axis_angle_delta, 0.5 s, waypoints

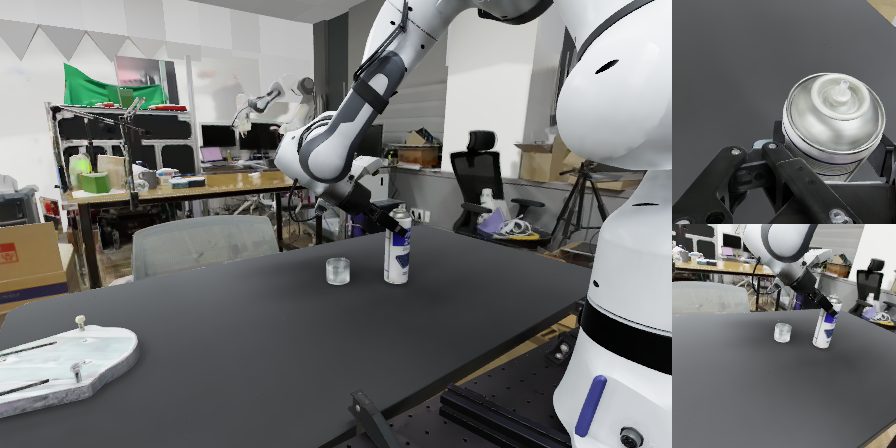R 531 -109 135, -24 -78 -58, -95 30 0, 59. Camera -125 439 358, 84 -48 -24, -49 -87 0

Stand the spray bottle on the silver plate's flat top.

position: 0.1 0.0 0.2; rotation: -0.65 0.68 -0.33 0.6; gripper: 1.9
